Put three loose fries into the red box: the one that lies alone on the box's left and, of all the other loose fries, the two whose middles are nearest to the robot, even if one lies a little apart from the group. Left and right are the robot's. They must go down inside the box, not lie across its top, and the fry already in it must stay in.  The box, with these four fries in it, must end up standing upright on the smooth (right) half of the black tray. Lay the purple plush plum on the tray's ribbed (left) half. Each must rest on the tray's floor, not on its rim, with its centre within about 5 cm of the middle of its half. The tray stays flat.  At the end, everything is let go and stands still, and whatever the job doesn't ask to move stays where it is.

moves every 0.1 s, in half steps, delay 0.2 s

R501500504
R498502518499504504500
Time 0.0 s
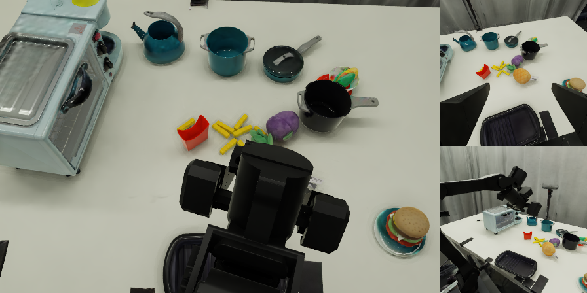C561 R516612302521562575595505470087

R497506535495506509500
R496510553493510515500
R493520569493514517500
R484530585490516518500
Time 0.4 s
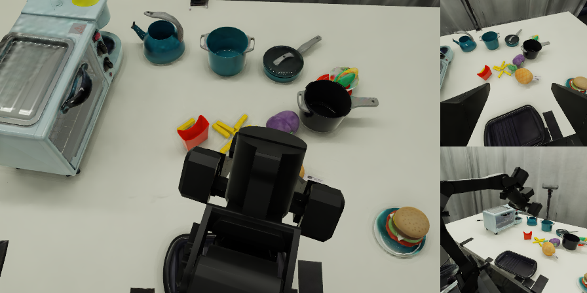C561 R516613307520565573594509467086

R479542594488520519500
R470552602490520520500
R464566606488524517500
R454578605489524515500
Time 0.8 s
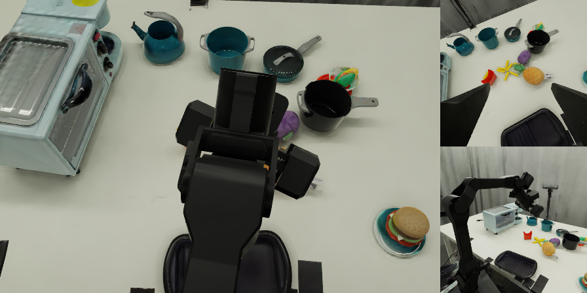C561 R512620325519573566588517455086

R448588599489524515500
R440598590489524513500
R439602579489524509500
R437602568490522505500
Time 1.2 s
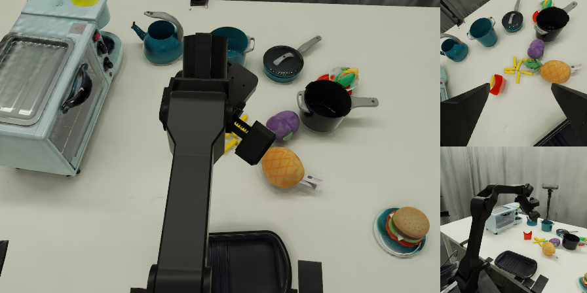C561 R503638346521581555577522439086

R441598555492520504500
R447588540495518503500
R456574528497514503500
R466556521497510501500
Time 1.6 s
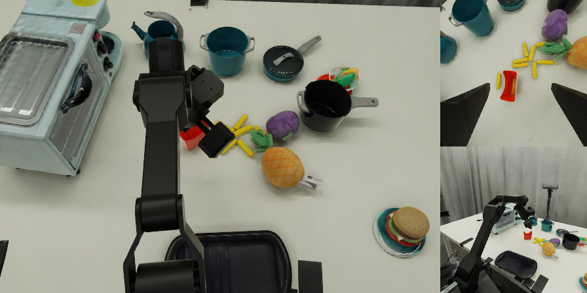C561 R491659358525585546566520427086

R479532512500506500500
R494510505
hold
R502496501
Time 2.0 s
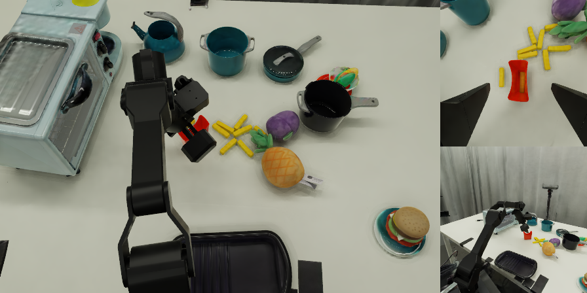C561 R485669361528586543561519423086

hold
hold
R499496502
R499496502
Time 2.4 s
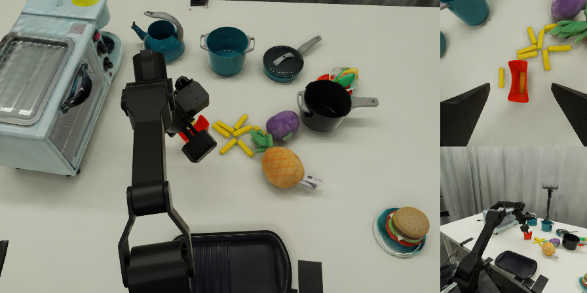C561 R486669361528586543561519423086

hold
hold
hold
hold
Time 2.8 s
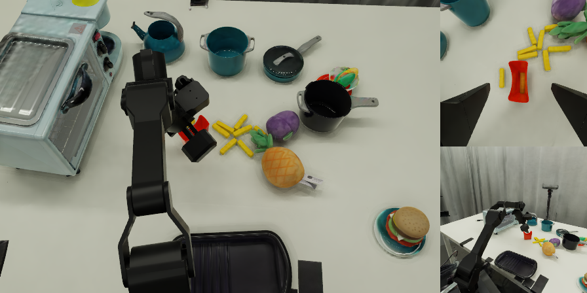C561 R486669362528586543561519423086

R501510503498500499478
R505520506498500499478
R501522509500500500491
R502524507500500500509
R502524507
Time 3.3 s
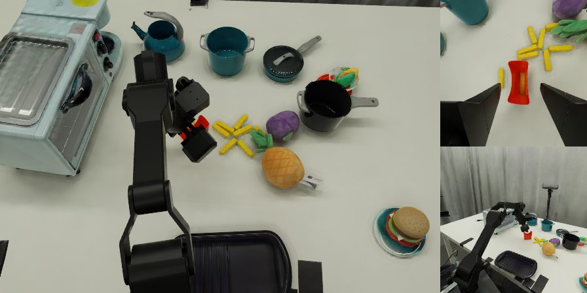C561 R486671362528586543561519423061

R502528507
R499526508
R502522507
R500524506
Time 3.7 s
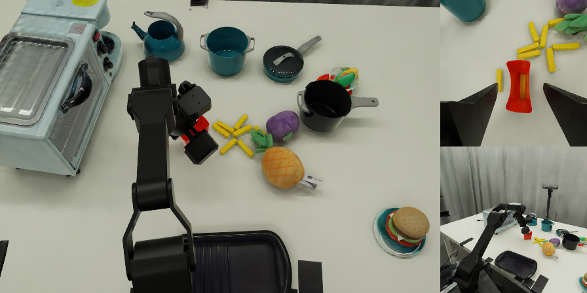C561 R487677364528586543560519423063

R500524506
R502526507
R501524509
R500518506
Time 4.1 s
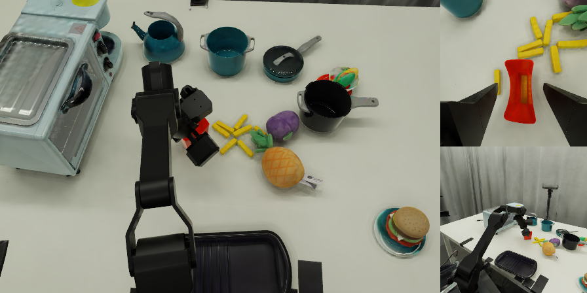C561 R487681365528586543560519423063

R501510504
R497508501500500500465
R497502501500500500465
R497500501500498500479
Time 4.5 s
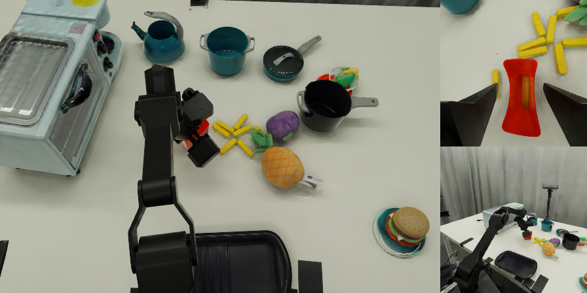C561 R487684366528586543560519423056

hold
hold
hold
R498476493
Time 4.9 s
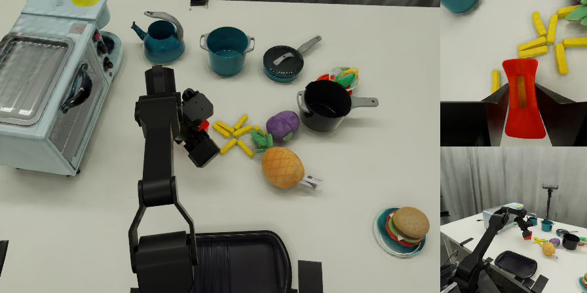C561 R487684366528586543561518423031

R494456486
R507428464
R519412445
R532416426
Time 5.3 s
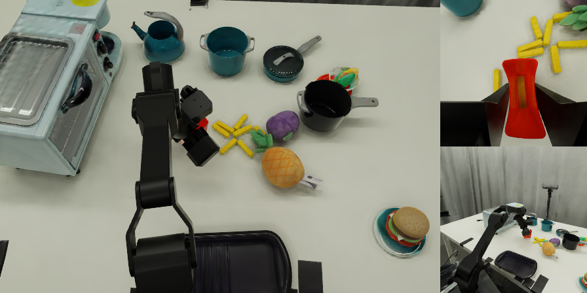C561 R487676363528586543561518423031

R535426417
R519462447
R505488483
hold
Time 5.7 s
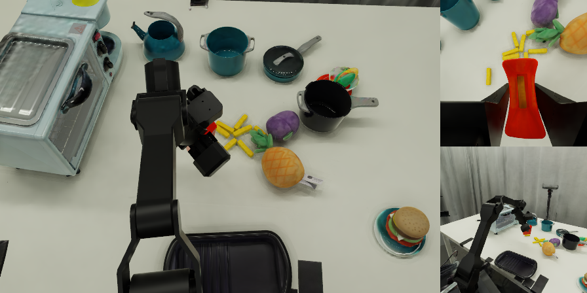C561 R493663350528586543561519423031

hold
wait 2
R505500497
R511498491498498499500
R526494479496494499500
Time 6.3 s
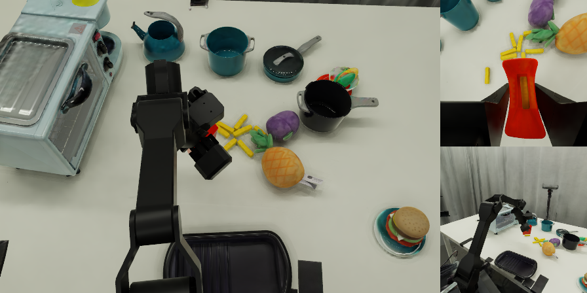C561 R493662349528586543561519423031

R539496464496490499500
R545496451496486499500
R550498440495486496500
R554500429495484494500
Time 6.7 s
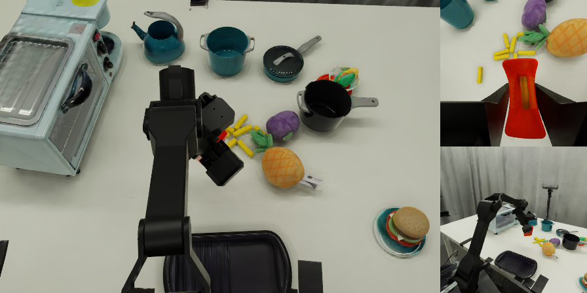C561 R500662342526587542566516426031

R553506418495482494500
R552510409495480494500
R547514404495478494500
R540520399495480494500
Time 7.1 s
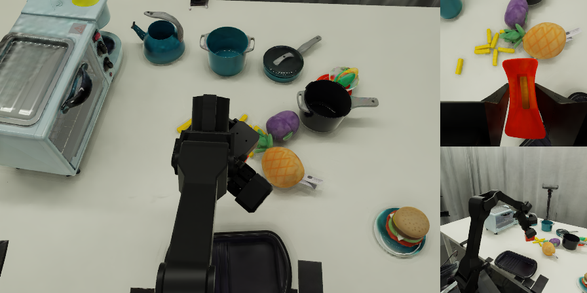C561 R509662329524587542574512433031

R529524400497480495500
R524526403498480493500
R517528407498480493500
R512530416498482493500
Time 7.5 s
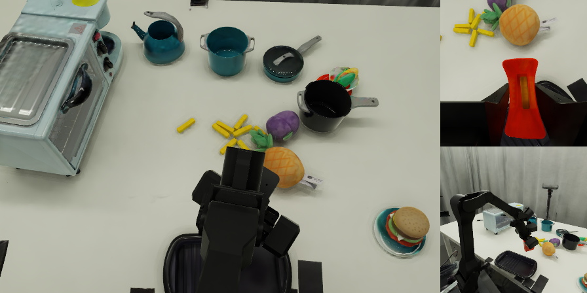C561 R516667306521587544583508445031

R506528428499486496500
R502526442501488496500
R499518456501492498500
R500512475501494498500
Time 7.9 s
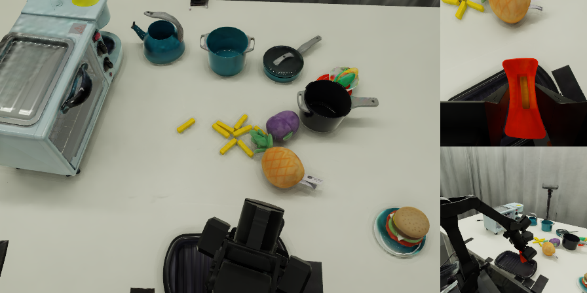C561 R518672290519587546589504455031

R499504491
hold
hold
hold
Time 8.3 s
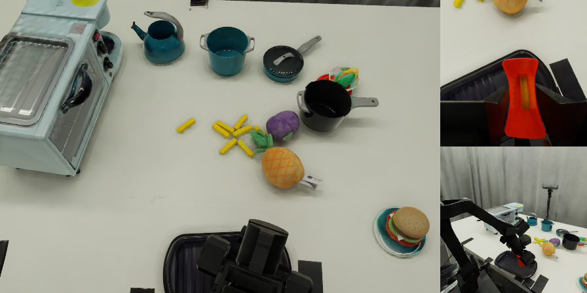C561 R518674287519587546590504457031

hold
R502508501
R501520503
R499526502
R500528500
R500526500
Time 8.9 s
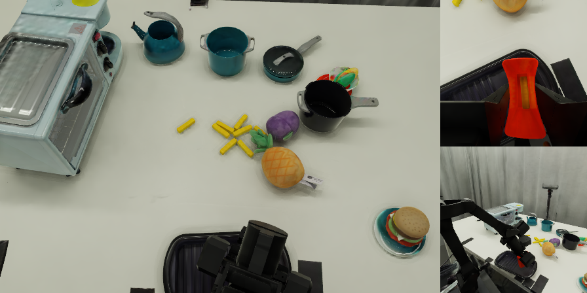C561 R518676288519586547590504457031

R502524501
R498526499
R499526502
R500518500
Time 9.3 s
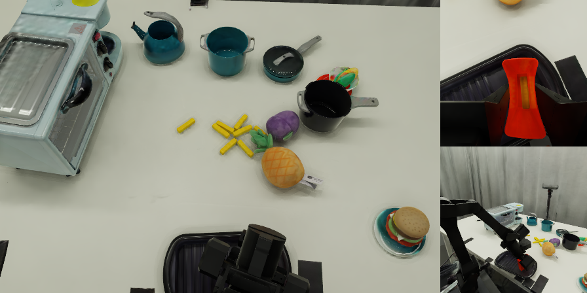C561 R518682288519586547590504457031

R501512498
R500504500500500500526
R498502499500500500526
R498502499498500499514
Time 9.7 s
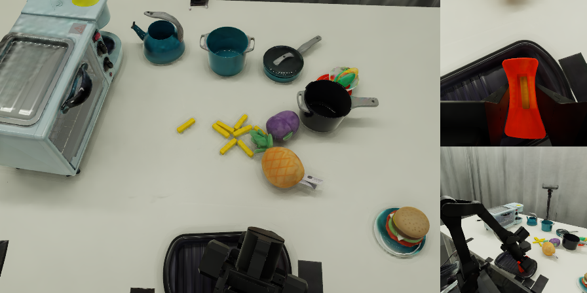C561 R518684288519586547590504457036

hold
hold
hold
hold
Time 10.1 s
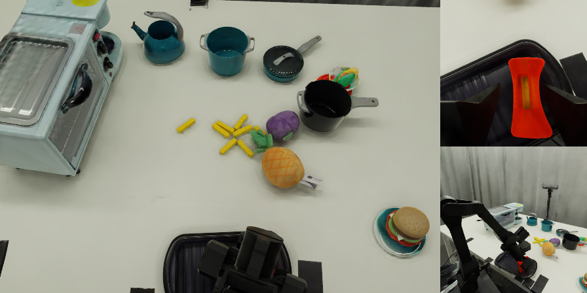C561 R518684288518587547591504458056

R495452488
R489404476
R489388503496516505470
R488396538493528510470
R490404566493532508485
R487414574492526506507
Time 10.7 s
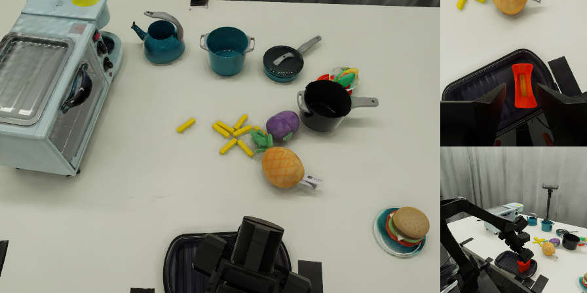C561 R516664290520588543586505449019

R486422584495520503500
R484428589497518501500
R491462554498510499500
R496488518
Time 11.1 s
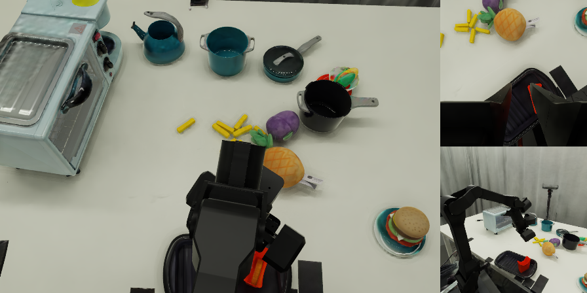C561 R514649306524590535577505436026

hold
hold
hold
R501502504
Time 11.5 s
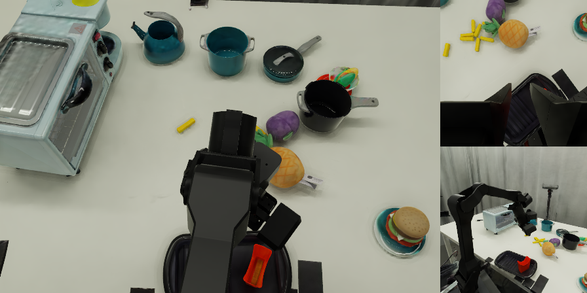C561 R513647309525591535576504435026

R499504523
R499508548500502500500
R498514573500504500500
R497526589500506500500
R493538601500506500500
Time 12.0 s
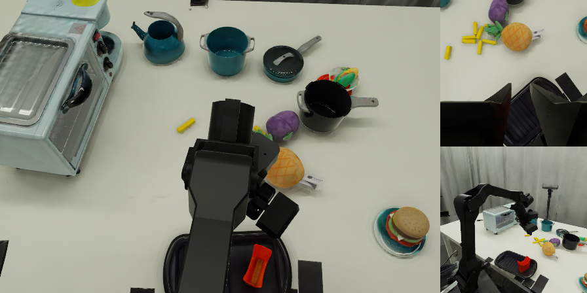C561 R513649315525591534576504435026

R489550608500506500500
R485562608500506500500
R484570602500508500500
R481580595500508500500
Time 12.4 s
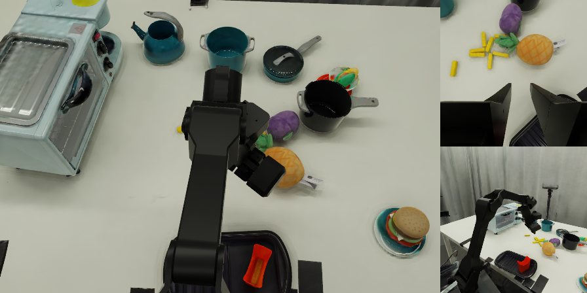C561 R512658335526591532573503432026

R478580581503506499500
R479578567
R479570552500504500500
R487554536
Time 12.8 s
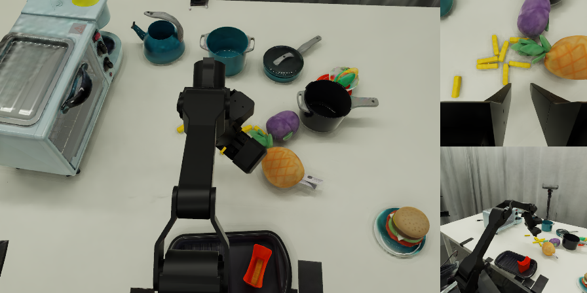C561 R508674353528591531570503429026

R491530520
R497512510
hold
hold
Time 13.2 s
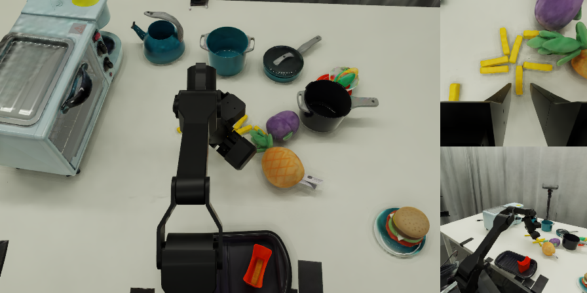C561 R505684359529591530569503427026

hold
hold
R502510501
R504522501
R505528504
